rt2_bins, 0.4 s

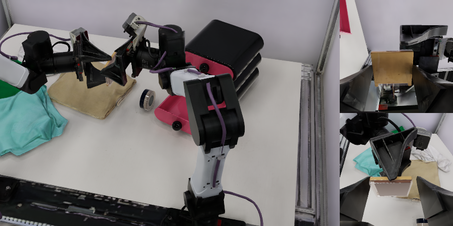R 293 4 265, 15 99 -4, 99 -15 6, 84. L 299 18 238, 33 -95 3, -7 1 100, 67. Camera -659 -363 1048, 70 15 -70, 21 -98 0

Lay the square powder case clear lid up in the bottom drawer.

0 128 128 128 128 128 128 1 128 128 128 128 128 128 92
